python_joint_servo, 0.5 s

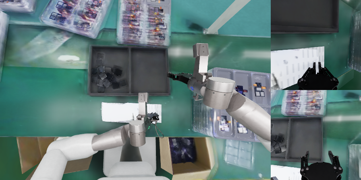R joints 73 64 -82 -113 131 32 -57, 464 -209 179, 47 15 -87, 4 -99 -14, 68. L joints -24 13 72 -106 -105 11 70, 267 -126 29, 25 -46 -85, -1 -88 47, 9. Camera 289 16 751, 16 -4 -99, 1 -100 5
right.servo_j([1.269, 1.108, -1.438, -1.977, 2.279, 0.559, -0.988])
right.gripper.move(0.068)
left.servo_j([-0.413, 0.223, 1.261, -1.853, -1.839, 0.193, 1.219])
left.gripper.move(0.009)

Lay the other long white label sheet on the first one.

right.gripper.move(0.069)
left.servo_j([-0.449, 0.181, 1.311, -1.813, -1.837, 0.140, 1.224])
left.gripper.move(0.000)
